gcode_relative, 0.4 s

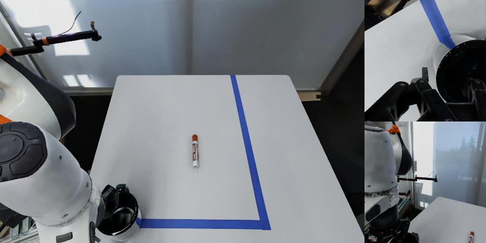R 199 -296 95, 0 2 -100, 78 62 1, 44. Camera 319 -480 631, 24 58 -78, 93 -37 0

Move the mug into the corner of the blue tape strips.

G91 G1 X0.3 Y0.1 Z-5.4 A0.0 B0.0 C0.0 S43.7
